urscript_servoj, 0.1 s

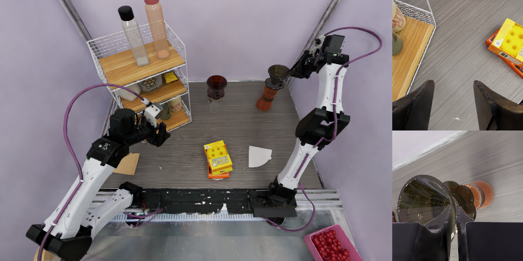R joints -20 125 135 -54 -21 16, 536 -423 266, 75 11 -65, -25 -86 -44, 7. L joints -21 48 53 -35 19 10, 234 160 255, 63 -59 -49, -68 -74 1, 49. Camera -112 15 855, 49 2 -87, -1 -100 -3
servoj([-0.3572, 2.1847, 2.3557, -0.9427, -0.3730, 0.2785]) # right
rq_move(235) # right
servoj([-0.3712, 0.8438, 0.9167, -0.6186, 0.3254, 0.1819]) # left
rq_move(110) # left

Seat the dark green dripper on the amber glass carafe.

rq_move(255) # right
servoj([-0.3599, 0.8645, 0.9029, -0.6025, 0.2888, 0.1829]) # left
rq_move(106) # left
